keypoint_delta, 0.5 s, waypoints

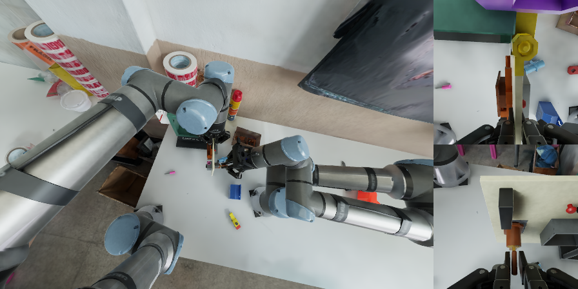R 79 577 134, -59 80 0, -2 -1 100, 14. L 23 525 212, 0 97 -25, 100 0 0, 8. Camera 762, 7 92 38, 100 -7 0

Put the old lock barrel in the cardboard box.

R512499501499501513500501484 L500500500492500500507500500
